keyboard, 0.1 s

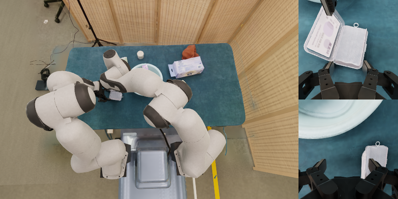R -226 1052 473, -1 100 -7, -17 -7 -98, 85. L -312 1108 395, 55 83 4, 7 0 -100, 56. Camera 1126, -1 95 31, 100 1 0

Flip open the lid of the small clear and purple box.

R> d5 r18 s3 x1 L> z24
